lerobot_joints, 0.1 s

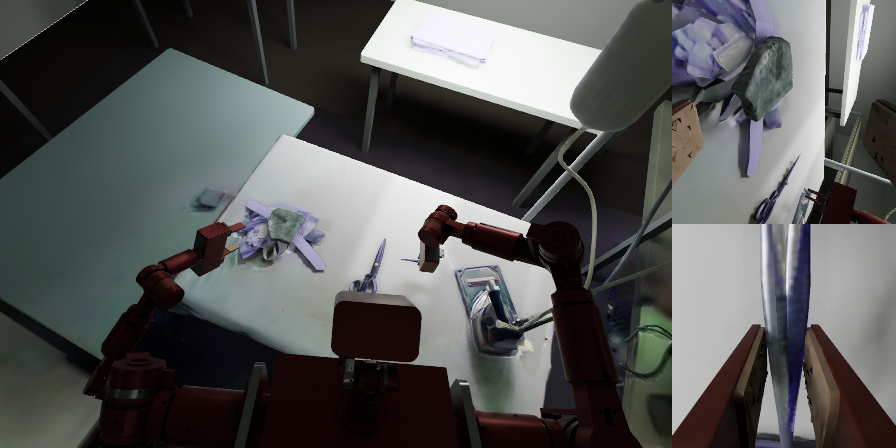R joints 21 91 -32 -61 -70 -64 -30, 502 -218 62, 0 -1 -100, -100 7 0, 15. L joints 50 57 -68 -113 -44 59 -90, 482 362 169, 70 -49 -52, 42 -30 85, 74. Camera -9 51 1142, 50 2 -87, 7 -100 2
{"right_j1.pos": 20.6, "right_j2.pos": 91.4, "right_j3.pos": -32.4, "right_j4.pos": -60.8, "right_j5.pos": -69.8, "right_j6.pos": -64.5, "right_j7.pos": -29.5, "right_grip.pos": 21, "left_j1.pos": 49.6, "left_j2.pos": 56.5, "left_j3.pos": -68.1, "left_j4.pos": -113.4, "left_j5.pos": -44.1, "left_j6.pos": 59.3, "left_j7.pos": -89.8, "left_grip.pos": 100}

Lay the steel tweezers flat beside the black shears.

{"right_j1.pos": 19.1, "right_j2.pos": 91.8, "right_j3.pos": -31.5, "right_j4.pos": -61.9, "right_j5.pos": -71.9, "right_j6.pos": -64.4, "right_j7.pos": -41.2, "right_grip.pos": 0, "left_j1.pos": 48.7, "left_j2.pos": 56.6, "left_j3.pos": -67.7, "left_j4.pos": -113.0, "left_j5.pos": -44.9, "left_j6.pos": 60.1, "left_j7.pos": -90.2, "left_grip.pos": 100}
